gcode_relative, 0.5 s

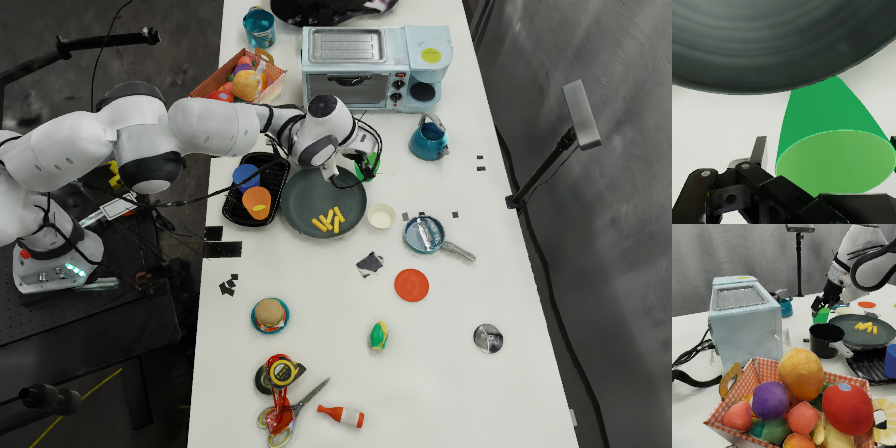R 827 -13 61, 40 1 -92, 2 100 2, 88. Camera 447 -711 1207, 17 42 -89, 93 -36 1

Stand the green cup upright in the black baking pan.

G91 G1 X-0.1 Y0.4 Z0.0
